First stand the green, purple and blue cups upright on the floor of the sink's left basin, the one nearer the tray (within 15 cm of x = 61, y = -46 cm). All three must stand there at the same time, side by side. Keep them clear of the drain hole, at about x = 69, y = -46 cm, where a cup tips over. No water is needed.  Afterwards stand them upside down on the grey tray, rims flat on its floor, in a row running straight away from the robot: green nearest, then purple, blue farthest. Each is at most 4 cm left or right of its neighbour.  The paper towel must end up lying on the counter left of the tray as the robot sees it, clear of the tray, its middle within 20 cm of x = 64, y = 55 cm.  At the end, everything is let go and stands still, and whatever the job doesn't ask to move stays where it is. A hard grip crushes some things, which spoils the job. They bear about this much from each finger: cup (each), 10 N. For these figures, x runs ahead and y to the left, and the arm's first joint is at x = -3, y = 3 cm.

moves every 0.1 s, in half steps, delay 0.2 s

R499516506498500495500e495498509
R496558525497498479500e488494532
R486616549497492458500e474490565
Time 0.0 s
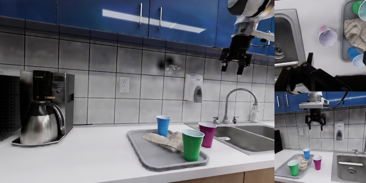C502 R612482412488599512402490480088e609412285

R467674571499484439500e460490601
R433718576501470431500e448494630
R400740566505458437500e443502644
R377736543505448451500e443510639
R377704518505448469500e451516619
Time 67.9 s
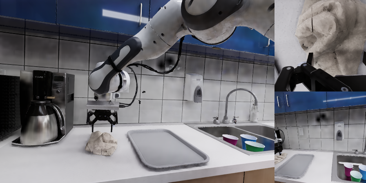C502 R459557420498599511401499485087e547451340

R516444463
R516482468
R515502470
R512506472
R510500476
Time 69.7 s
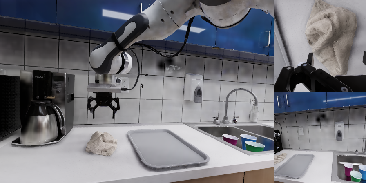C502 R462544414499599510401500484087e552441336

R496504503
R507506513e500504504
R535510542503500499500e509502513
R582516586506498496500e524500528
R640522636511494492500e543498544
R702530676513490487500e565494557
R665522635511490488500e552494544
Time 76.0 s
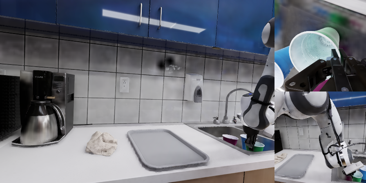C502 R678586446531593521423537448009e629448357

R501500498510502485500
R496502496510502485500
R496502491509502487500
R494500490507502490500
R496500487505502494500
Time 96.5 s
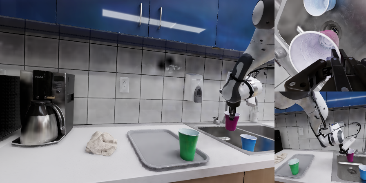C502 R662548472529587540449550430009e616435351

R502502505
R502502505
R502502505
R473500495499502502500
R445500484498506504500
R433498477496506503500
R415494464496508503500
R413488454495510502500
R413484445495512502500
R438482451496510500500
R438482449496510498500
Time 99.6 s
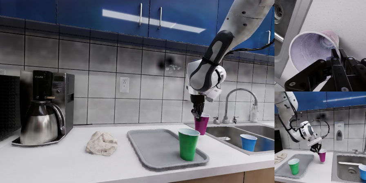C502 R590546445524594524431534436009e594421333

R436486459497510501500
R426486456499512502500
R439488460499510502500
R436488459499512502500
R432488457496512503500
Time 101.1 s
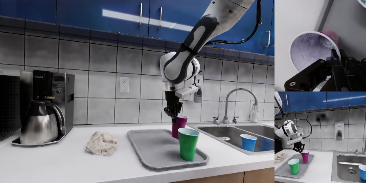C502 R550545427520597515423525442009e586420328

R457552487498510499500
R479558501499508497500
R495554511501508498500
R495534520504506500525
R495516522506504501525
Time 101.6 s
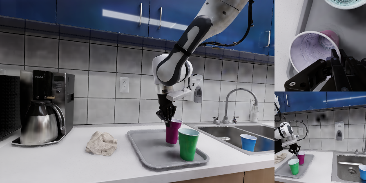C502 R544552422521597511421523443009e583421330

R498504521507504499522
R498500521507504499513
R501500521507504499500
R502500519507504499500
R503502517505502498500
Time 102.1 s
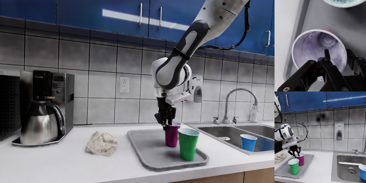C502 R543553422520597511420523444034e582422332

R503504513
R498504508
R498502504
hold
hold
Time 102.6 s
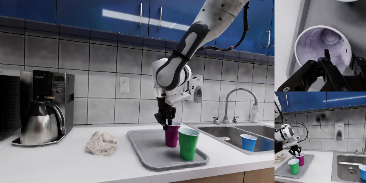C502 R543554425521597513420525446034e582423332

R496474496
R489450490
R483420485
R481394475
R480380465
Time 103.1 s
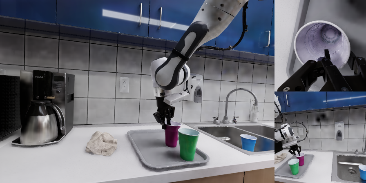C502 R541549426521597515420526446034e582421330

R477376457
R485410459493500501500
R494448463493500501500
R500480469490500502500
R503496472490500502500
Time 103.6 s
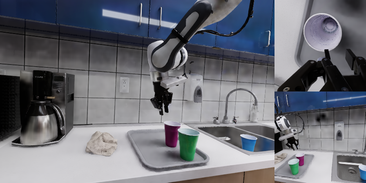C502 R537532425522596518420528447034e584418324

R503500472490500502500
R505500473490498502500
R503498477491498500500
R504496484
R505494491
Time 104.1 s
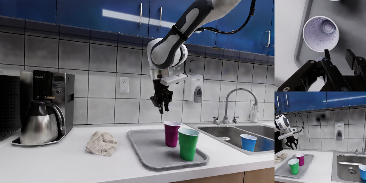C502 R537532422521597514420526446034e585417322

R504494496
R504496500
hold
hold
hold
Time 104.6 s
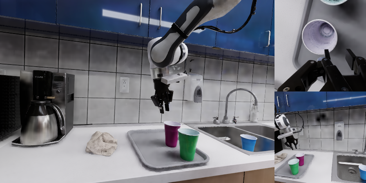C502 R538531421521597513420525445034e585417322

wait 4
R504502509e501500503
R521508533501498503500e501506516
R550518570e504514536
R586530613502494505500e507524562
R623546656501492507500e513538589
R661562687503490508500e523552615
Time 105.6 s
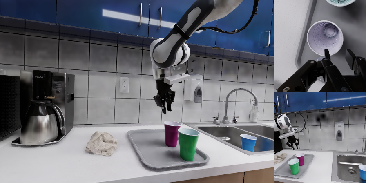C502 R545532426521597513420525445034e587418325

R701576705504490506500e536566632
R649564658504492504500e526558607
R675572655505492503500e541568610
R709576650506490501500e559578610
R662560619506490501500e546564586
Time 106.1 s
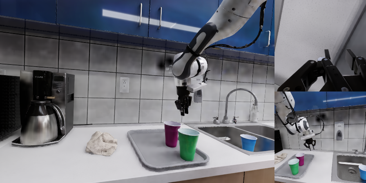C502 R580541453518597515422523442034e595425339

R718570619507490499500e569576591
R759582608509490496500e586588588
R698566587509490496500e568574570
R736576574508490493500e585584567
R755584554509490491500e595592561
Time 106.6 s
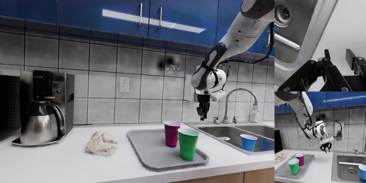C502 R624551469518597518425525439034e607434351

R689564546508490493500e570576549
R713570531507492490500e579582542
R711570517508490488500e581584534
R712570506506490487500e582584528
R691566498506492487500e574578522
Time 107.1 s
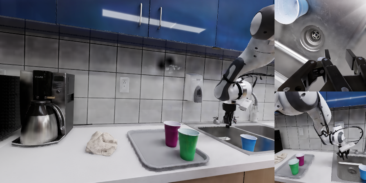C502 R665562471521595521429530437034e623445357

R637552504505494489500e554566518
R571536518505494494500e527548518
R521522529504494496500
R499512533504494496500
R494510530504496496500
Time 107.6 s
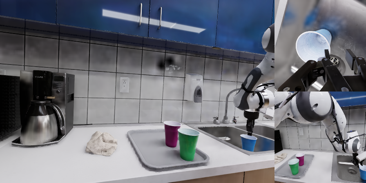C502 R691569467524594523431533436034e634453358

R496512525503496495500
R500514522
R502514519
R504510513
R505506507
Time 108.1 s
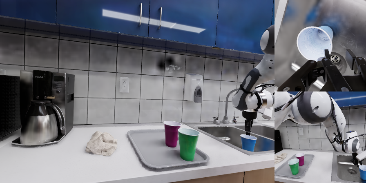C502 R690570469525594524432535435034e634454359

R505500503
R504498500
R502496496
R499498497
R497498496
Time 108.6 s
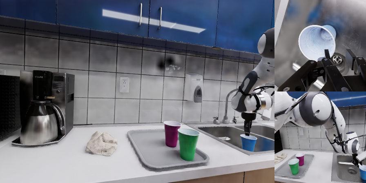C502 R691571471526593525433536435034e633456361

R497498496
R497498496
R497498496
R497498496
R497498496
R504522504
R512546513
R521572522
R529590532
R531586536
R533574537
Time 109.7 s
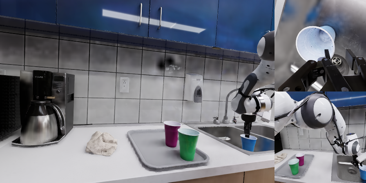C502 R692577471526594524433535435034e634460362

R528548530503500499475
R522526522503500499475
R519510516502500501478
R514502512502500501488
R512502508
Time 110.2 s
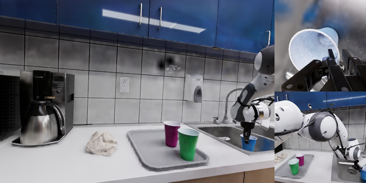C502 R694586475526593524433536434012e636470366

R507506504
R502508501
R498506499
R496504500
R496500498
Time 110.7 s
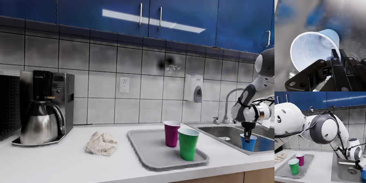C502 R696587476526593525433536435009e637472366

hold
hold
R501498498504500496500
R504498502509500491500
R505496503512500486500
R506498501515502483500
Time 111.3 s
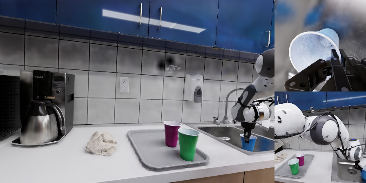C502 R696587477526593526433536435009e637473366

R504500497514502480500
R500500496517502479500
R499496493513502482500
R498492490512502486500
R498484490508502488500
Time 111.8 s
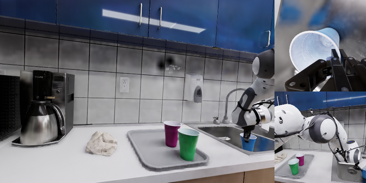C502 R697587478533588534437547439009e634473367

R500478491508502488500
R501458489506502492500
R499440488505502494500
R498406486501502498500
R497380483497502501500
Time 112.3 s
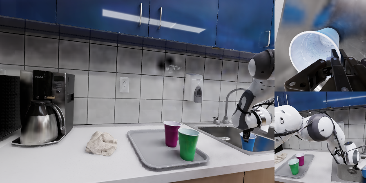C502 R697584479536586536438551440009e632470367

R494400477
R489432472495500502500
R487468469
R488494471
R489502472
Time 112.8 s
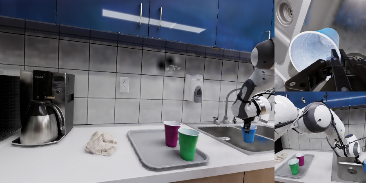C502 R698570480537586536437551441009e631463365

R491498478
R494494481
R496490487
R496492491
R497496496
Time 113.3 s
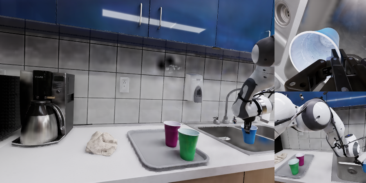C502 R697571477536587534438550439009e631461364

hold
R500504504
R502504505
R504504506
R504504506
